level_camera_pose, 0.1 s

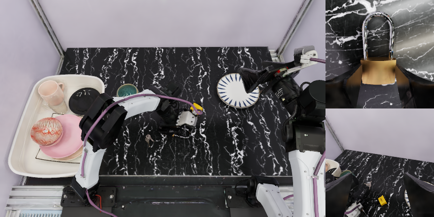R 257 539 460, -42 -10 90, 88 19 43, 87. L 27 940 458, 47 87 -16, -30 -2 -95, 57. Camera 962, -2 86 51, 100 2 0
R564635365458490590588519543087 L507735364547587484470498405057

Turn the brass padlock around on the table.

L506735365546587484471498404069
